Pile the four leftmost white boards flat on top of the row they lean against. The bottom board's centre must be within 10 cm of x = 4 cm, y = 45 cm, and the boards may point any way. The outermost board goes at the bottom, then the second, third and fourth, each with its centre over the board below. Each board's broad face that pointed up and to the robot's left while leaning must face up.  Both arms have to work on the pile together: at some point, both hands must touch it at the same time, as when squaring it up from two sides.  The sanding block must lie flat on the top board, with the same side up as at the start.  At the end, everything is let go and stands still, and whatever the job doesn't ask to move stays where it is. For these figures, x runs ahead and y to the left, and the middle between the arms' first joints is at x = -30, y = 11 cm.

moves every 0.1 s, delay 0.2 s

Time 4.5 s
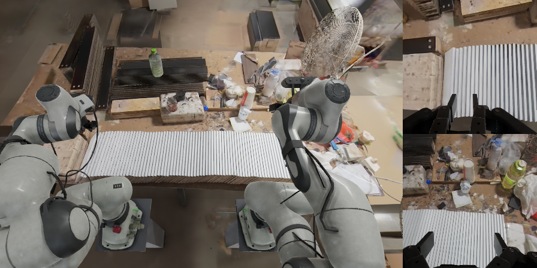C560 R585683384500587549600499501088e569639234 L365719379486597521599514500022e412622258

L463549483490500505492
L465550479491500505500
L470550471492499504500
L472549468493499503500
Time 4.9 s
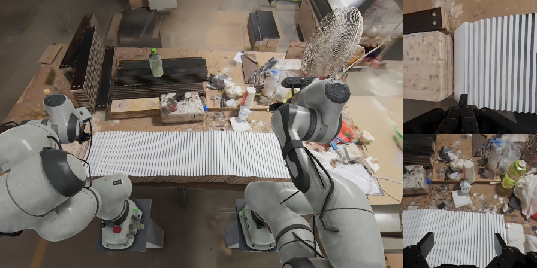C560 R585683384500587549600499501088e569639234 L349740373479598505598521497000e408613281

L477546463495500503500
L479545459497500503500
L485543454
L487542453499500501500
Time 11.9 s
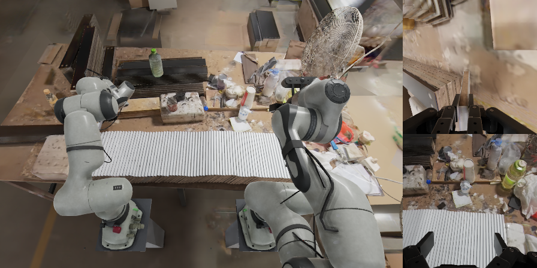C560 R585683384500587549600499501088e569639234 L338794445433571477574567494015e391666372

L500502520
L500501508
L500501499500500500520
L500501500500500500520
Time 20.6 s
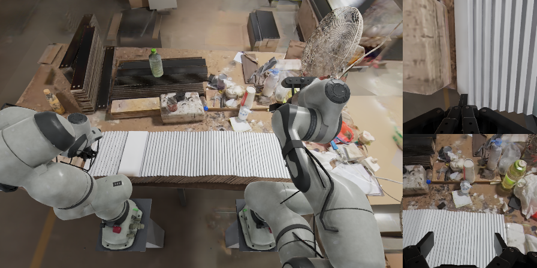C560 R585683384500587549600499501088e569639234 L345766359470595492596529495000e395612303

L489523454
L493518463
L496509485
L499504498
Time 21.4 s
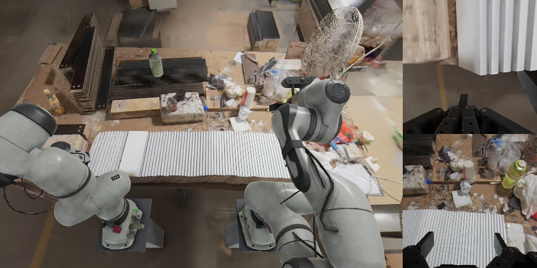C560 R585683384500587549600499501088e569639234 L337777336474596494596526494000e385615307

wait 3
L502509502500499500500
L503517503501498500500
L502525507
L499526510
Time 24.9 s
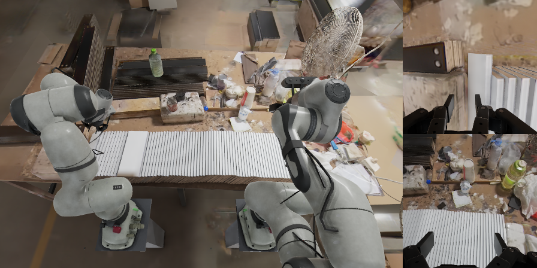C560 R585683384500587549600499501088e569639234 L339776414450586495587550496035e392629346

hold
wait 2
L502504507498499504500
L504508515496498508500
L507514526494497513500
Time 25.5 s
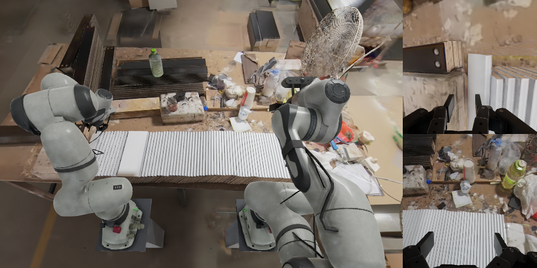C560 R585683384500587549600499501088e569639234 L339776414449586495586550496035e392631347

L507516529493496514500
L504515529493496514500
L504514528494496513500
L503514521495496511500
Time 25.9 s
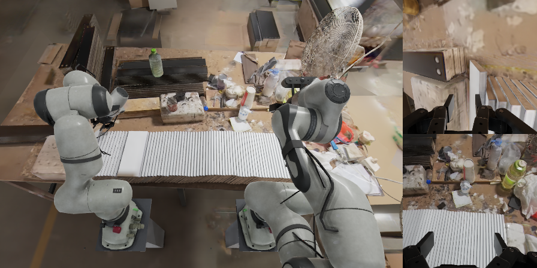C560 R585683384500587549600499501088e569639234 L342781423435575486576565494035e398640358

L503514515496497508500
L496518500497498504500
L492522490
L488522488
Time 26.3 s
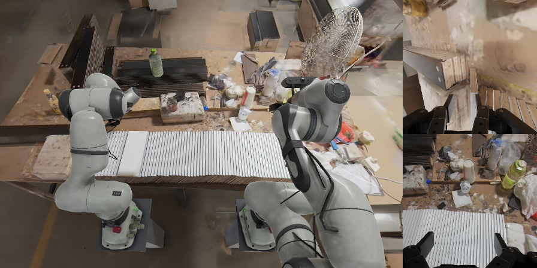C560 R585683384500587549600499501088e569639234 L344786430426564478566575493035e404653368

L487516495
L491507500501501501464
L497504501501501501464
L500502502500500501467
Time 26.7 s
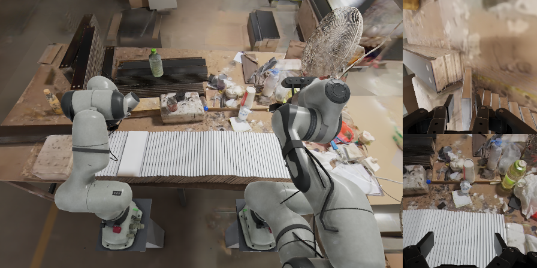C560 R585683384500587549600499501088e569639234 L340794426426563477566575493034e403658370

L499501501500500500477
L499500513500500498485
L501499526500500496485
L502499537501500494485
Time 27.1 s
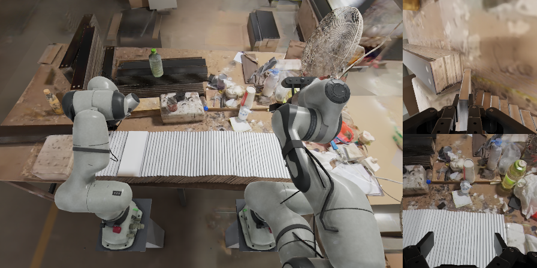C560 R585683384500587549600499501088e569639234 L340794427426563477565575493015e402659370

L502500537500500495490
L502500536500500494490
L502500537500499494490
L502500535500499495490
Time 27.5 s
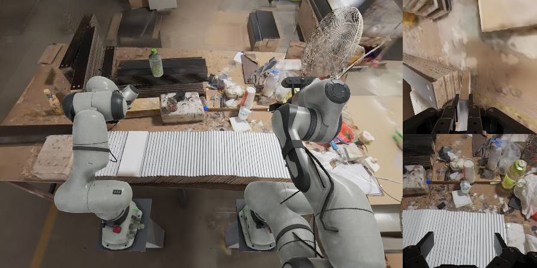C560 R585683384500587549600499501088e569639234 L341794440430568478571570494015e400663372

L502500532500500496490
L502501518
L500500506
L498500499500499499521
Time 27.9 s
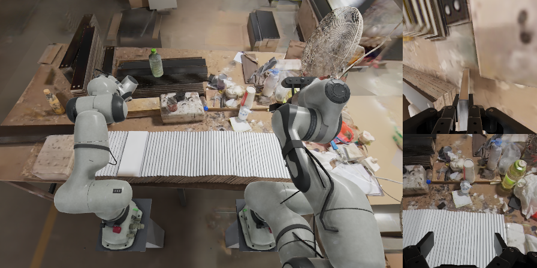C560 R585683384500587549600499501088e569639234 L343793453435573478575565494015e398671375

L499500500500499499521
L498501488500500500521
L498502477500500501513
L497503467
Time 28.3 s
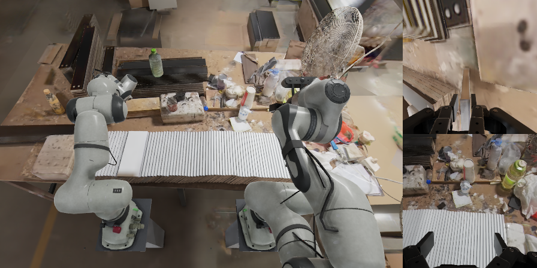C560 R585683384500587549600499501088e569639234 L343793453436573478576565495027e398671374

L495502465501501501500
L495502463501501502500
L497503462
L498502468
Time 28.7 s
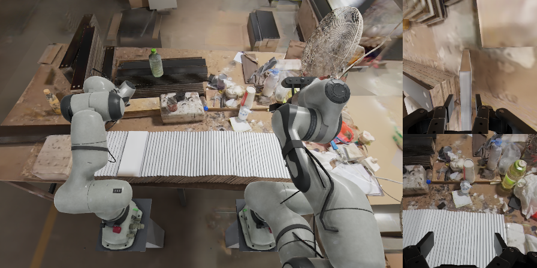C560 R585683384500587549600499501088e569639234 L341794440435572477575566495036e398663372

L497501473500500501500
L497500486500500501464
L499501497501501501464
L500500503501501501466
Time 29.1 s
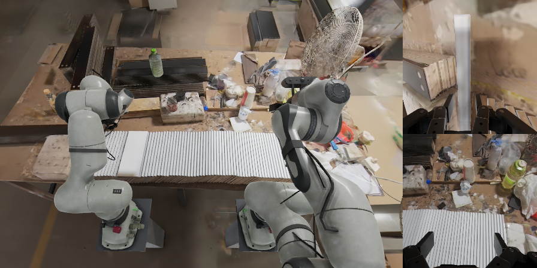C560 R585683384500587549600499501088e569639234 L339795427434572477574567494034e398656369

L499500500500500501476
L498500500500500500484
L498500500500500500484
L499500500500500500484
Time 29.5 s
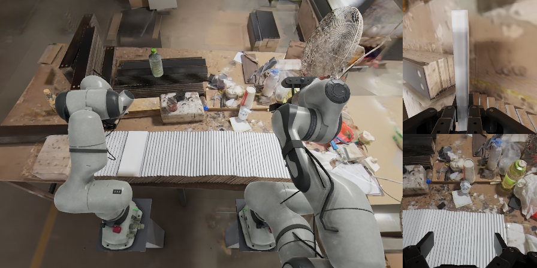C560 R585683384500587549600499501088e569639234 L339795427433571478574567494015e399656369

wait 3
L503488500500500501490
L507476499
L515456496500500505490
L520447493500500508490
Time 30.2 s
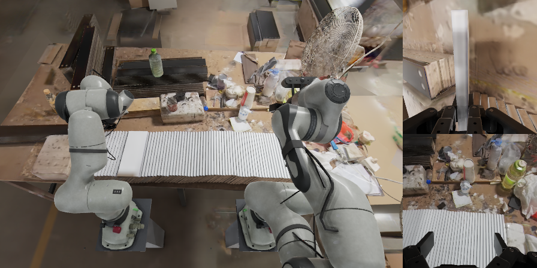C560 R585683384500587549600499501088e569639234 L340793427433571478573568494015e400654368

L524446491499500510490
L524449491499500509490
L529457486500500509490
L536463481500500509490
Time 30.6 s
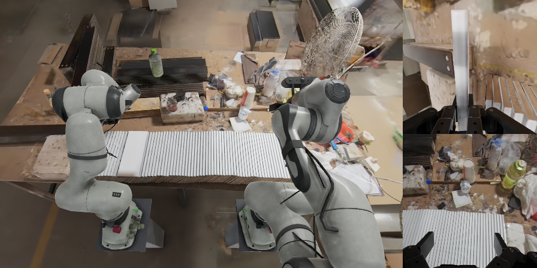C560 R585683384500587549600499501088e569639234 L348773425426564478566575494015e407643360

L547479474499500509490
L551490472499500508490
L551500469499500507490
L550500469499500507490
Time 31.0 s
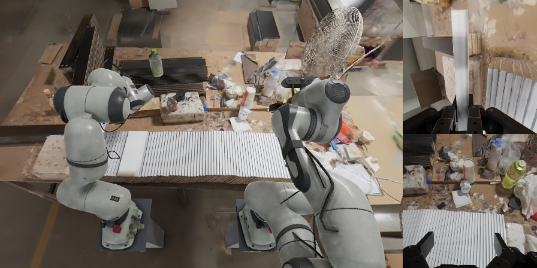C560 R585683384500587549600499501088e569639234 L365761416419554478557582494015e415635353

L550499470499500507490
L551499470499500507490
L551501470499500507490
L551501470499499507490
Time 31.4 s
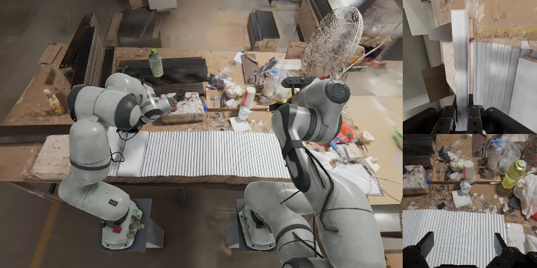C560 R585683384500587549600499501088e569639234 L386762403414546478549587493015e425635350

L543500475499499506490
L535499480499500505490
L516498491
L503497497
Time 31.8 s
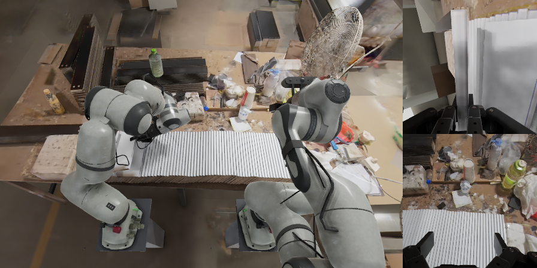C560 R585683384500587549600499501088e569639234 L405764391411539478541591492015e434638349

L497497501
L498497500
L501497500
L501497500
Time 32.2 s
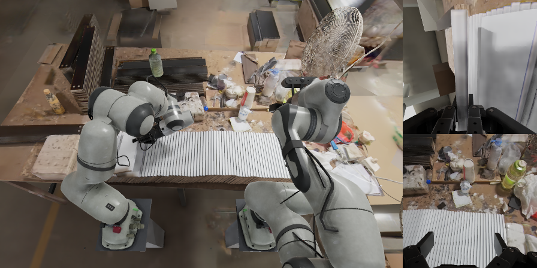C560 R585683384500587549600499501088e569639234 L407764389410538477540591492015e436639349

L499498500
hold
hold
hold
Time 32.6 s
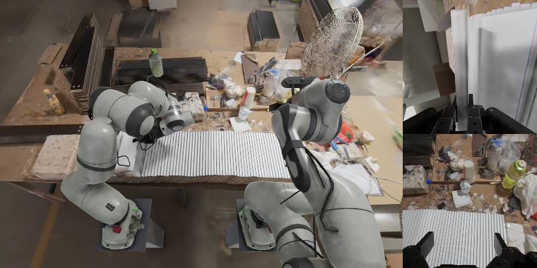C560 R585683384500587549600499501088e569639234 L408763389410537478540591492015e436639349

hold
L500506499501500500490
L500513498502499500490
L500518498502499500529
L500518499502499500529
L501512501501500499529
L502509502501500497521
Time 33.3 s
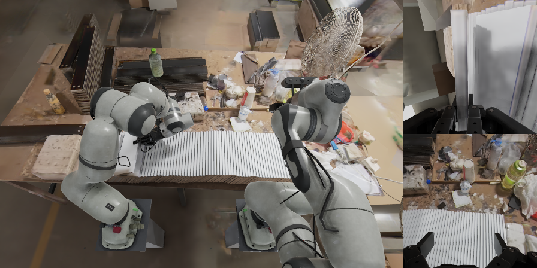C560 R585683384500587549600499501088e569639234 L407768388410538478540591494019e437640351

L504507501501500497512
L505507501501500496500
L514506500500500495500
L521505499500500493500
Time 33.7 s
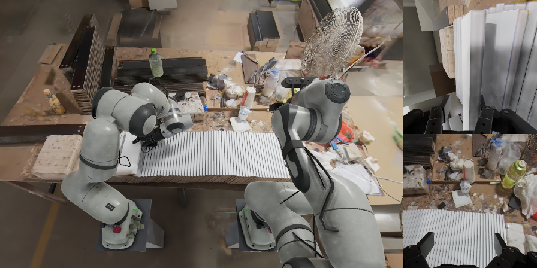C560 R585683384500587549600499501088e569639234 L408771389411540478542590494045e437641351

L525502500500499492500
L524502499500499491500
L518494498500499491500
L513489496501499490500
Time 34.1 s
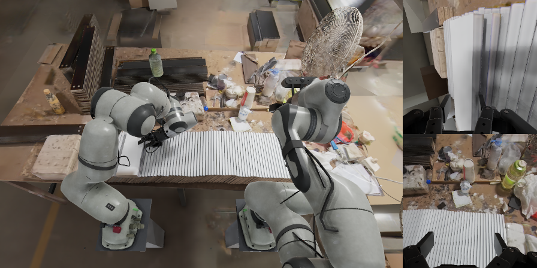C560 R585683384500587549600499501088e569639234 L417772389415548478550586494045e436639349

L505471491501499487500
L500458488501500484500
L488459486502500483460
L480470486502500484460
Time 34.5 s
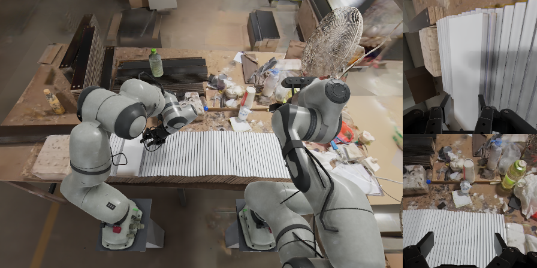C560 R585683384500587549600499501088e569639234 L421763387423560478563577494045e430630341

L462492486502500486460
L451503489503501487467
L441510489505502487477
L439511490505502487487
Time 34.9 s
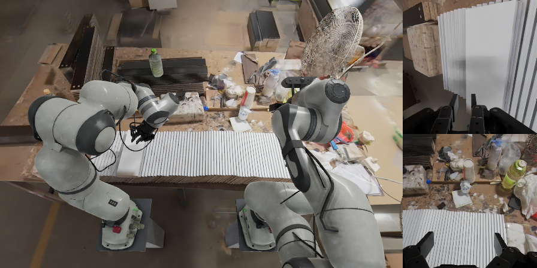C560 R585683384500587549600499501088e569639234 L409751382437575480577563495018e415616320

L439511489505502487500
L439512490505502487500
L442514485505502488500
L443515480505501488500
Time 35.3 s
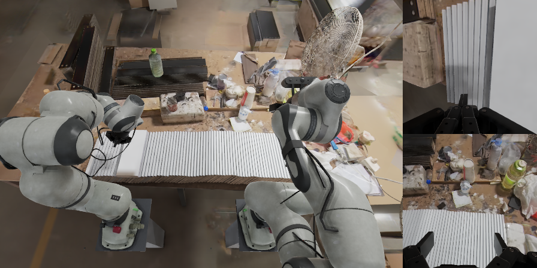C560 R585683384500587549600499501088e569639234 L383755378452586485587548496000e405612307

L449518472505501489500
L451519467505501490500
L460522458504501493500
L466524455503501494500
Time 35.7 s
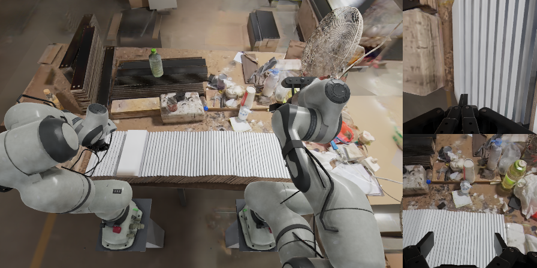C560 R585683384500587549600499501088e569639234 L359761368466593490594534497000e398612301

L476527450502501496500
L481527448502501497500
L489522455
L493518464
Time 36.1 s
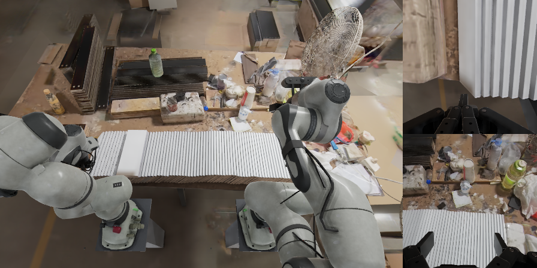C560 R585683384500587549600499501088e569639234 L345771348473596492596527496000e392613301

L497509485
L500504498
L501500504
L501500502
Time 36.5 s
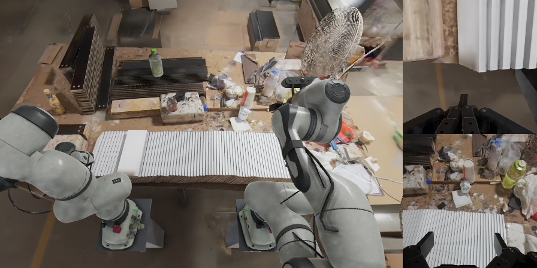C560 R585683384500587549600499501088e569639234 L342777335473596493596527495000e387614305

hold
hold
hold
hold
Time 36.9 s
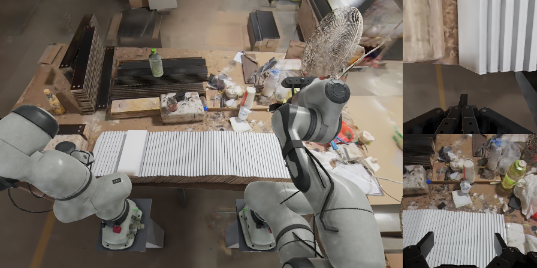C560 R585683384500587549600499501088e569639234 L342777336473596494596527496000e387614305

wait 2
L501508502501499500500
L501516505
L500525507
L499527510
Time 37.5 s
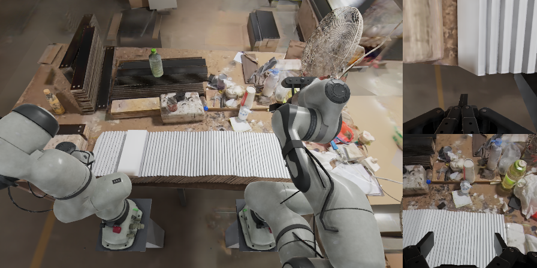C560 R585683384500587549600499501088e569639234 L342778336474596494596526497000e386615309

L499517512
L498506514
L497498514
L499499512
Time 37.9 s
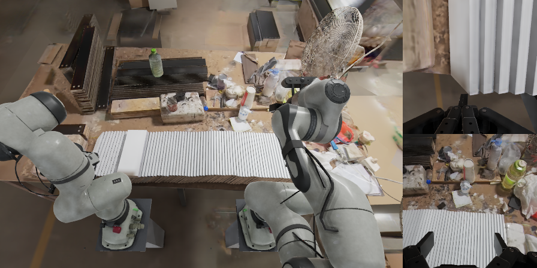C560 R585683384500587549600499501088e569639234 L343787340473596494596526497000e380621326

L500501515
L500502517
L499502517
L500501516
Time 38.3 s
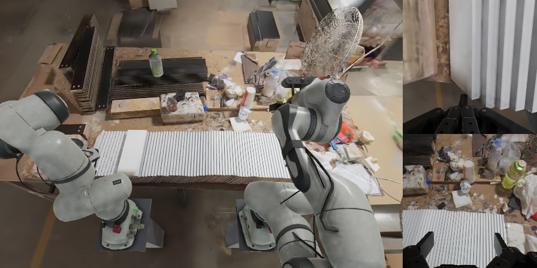C560 R585683384500587549600499501088e569639234 L342787346473596494596526497000e381621327

L497487509
L494474501
L493465501500499500536
L495467505500500500536
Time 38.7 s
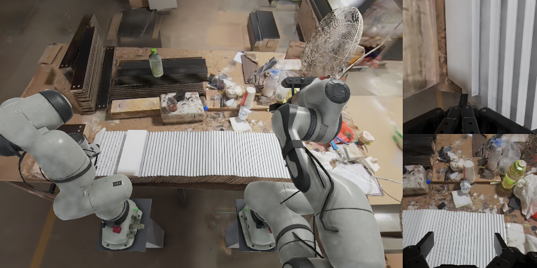C560 R585683384500587549600499501088e569639234 L341784352473596494596527497000e383620326

L499483529499501503534
L502495547499500506524
L503504562499500508515
L501505566499500508506
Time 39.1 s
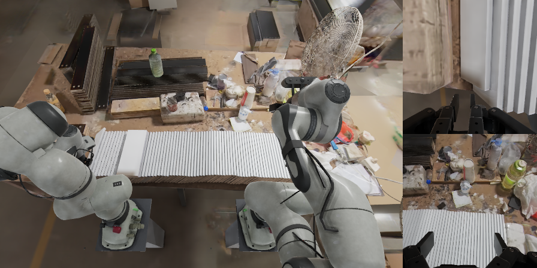C560 R585683384500587549600499501088e569639234 L340773358471596496596529497024e389615313

L499503565500500508500
L500502565500500508500
L502503565499500508500
L501503566499500508500
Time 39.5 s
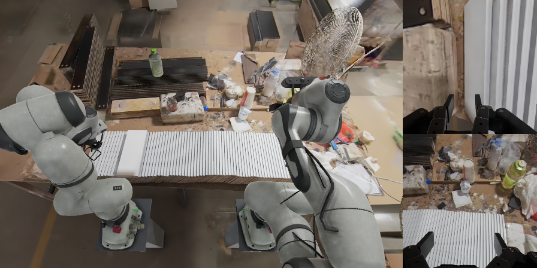C560 R585683384500587549600499501088e569639234 L342774385460592496592539496035e392620330

L500503555500499506500
L499502544500499505500
L499501520
L499500506
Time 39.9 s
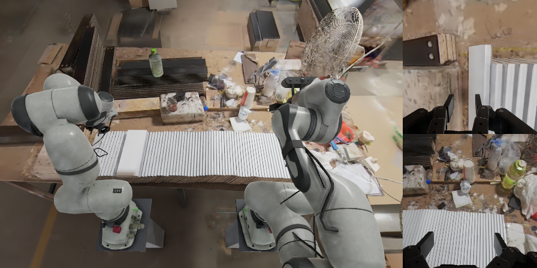C560 R585683384500587549600499501088e569639234 L344775410451587496587548496035e396627343

L500500497
hold
hold
hold
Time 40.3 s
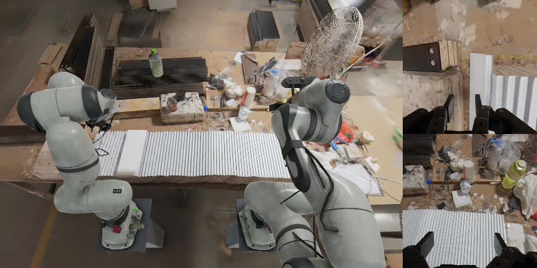C560 R585683384500587549600499501088e569639234 L344775413450587495587550496035e397629346

hold
L503505511497499505500
L506511521495497509500
L510517534492495514500
L510519536491495515500
L505516532492495513500
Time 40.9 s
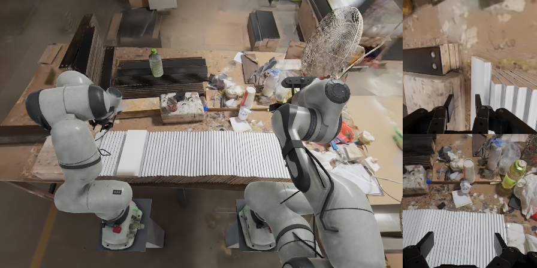C560 R585683384500587549600499501088e569639234 L346778418443582490582557495035e400634352

L505515527493495511500
L499519508496497507500
L496523494498499504500
L489523487
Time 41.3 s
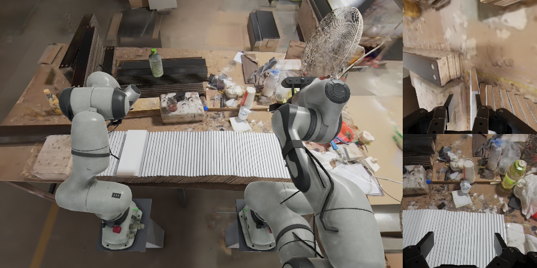C560 R585683384500587549600499501088e569639234 L349785430430568478571570494035e407650365

L484518493
L490510500501500500464
L497504500500500500464
L501499502500500500467
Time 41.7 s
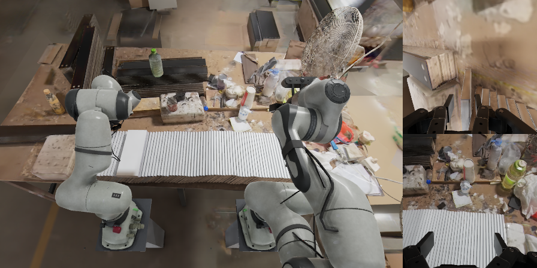C560 R585683384500587549600499501088e569639234 L345793426429567477570571493034e407655369

L500499501500500501477
L500500512500500499485
L501500525500500497485
L502499537501500496485
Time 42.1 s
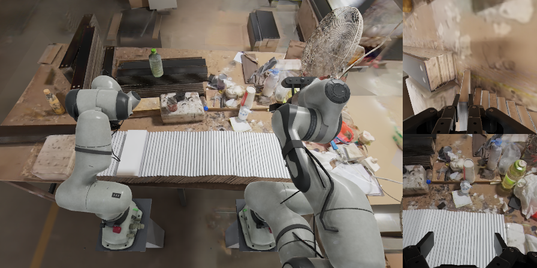C560 R585683384500587549600499501088e569639234 L345794427429567478570571493015e407657369

L501499537500499496490
L502500536500499496490
L502500536500499496490
L502500534500500496490
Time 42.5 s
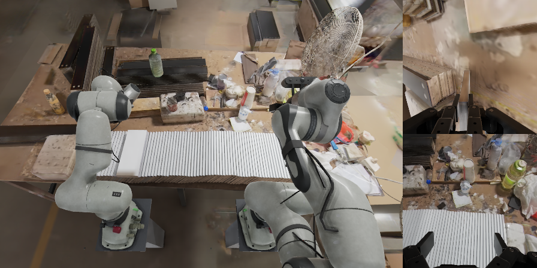C560 R585683384500587549600499501088e569639234 L346793440433571478574567494015e405662372

L502500531500500496490
L501500518
L500500507
L500500499499500500521
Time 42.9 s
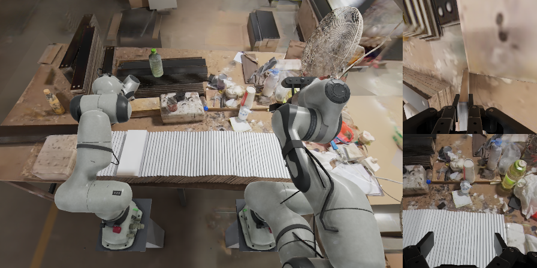C560 R585683384500587549600499501088e569639234 L348793453437575479577563495015e403669374

L500500499499500500521
L499501488499500500521
L498502478500500501513
L496502466
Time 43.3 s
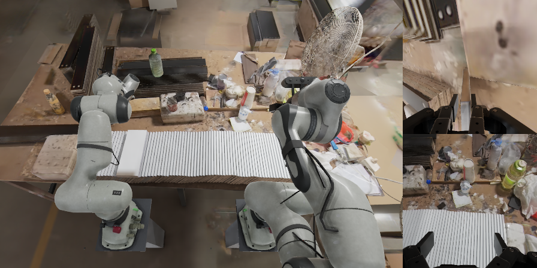C560 R585683384500587549600499501088e569639234 L348793453438575478577563494027e402670374

L496502463501500502500
L496502462
L496503464
L497502468501501501500
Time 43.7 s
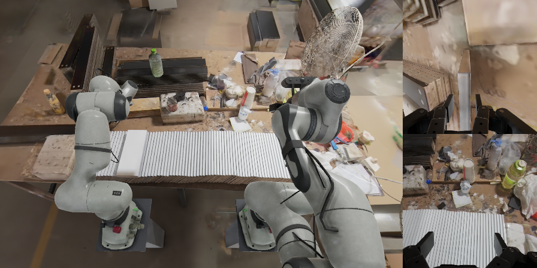C560 R585683384500587549600499501088e569639234 L346794440437574477577564495036e403662372

L497501472501501502500
L499500485500501502464
L500500496500500501464
L499499502500500500466
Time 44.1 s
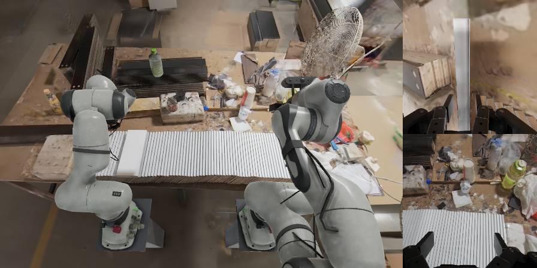C560 R585683384500587549600499501088e569639234 L344795428435573478576565495035e404656369

L499500499500500500476
L499501499500500500485
L499501499500500500485
L499501499500500500485
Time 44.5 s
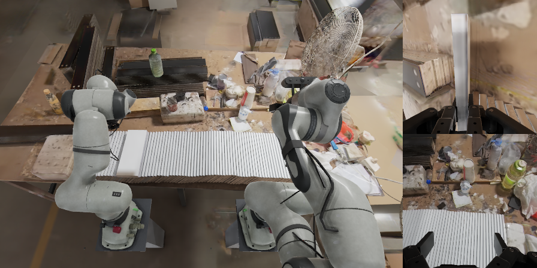C560 R585683384500587549600499501088e569639234 L344795428435573478575566495015e404655368

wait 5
L503490498
L506478498500500502490
L514459497500500505490
L519447497499500508490
L522446494499500509490
L520448493500500509490
